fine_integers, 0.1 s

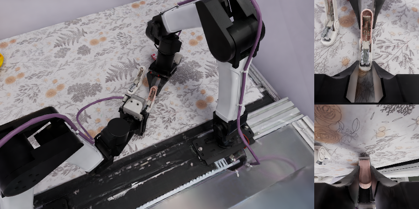R 250 -172 42, -23 28 -93, -77 -63 0, 22. L 198 -103 19, 60 -75 -26, -78 -63 1, 27. Camera -124 -12 690, 43 -19 -88, -41 -91 0
25010,-17214,4216,-26549,12589,4963,2243,19769,-10266,1851,19324,-9183,14801,2689

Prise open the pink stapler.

25350,-17408,4340,-26531,12687,4703,2016,19773,-10285,1892,19307,-9172,14810,1234
